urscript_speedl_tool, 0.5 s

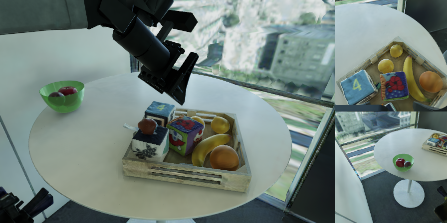R 12 216 451, 57 68 46, 63 0 -78, 74. Camera 402, 1 50 87, 100 -3 0

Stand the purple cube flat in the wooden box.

speedl(in_tool([-0.068, 0.006, -0.118, 0.00, -0.09, 0.00]), a=5)
rq_move(1)
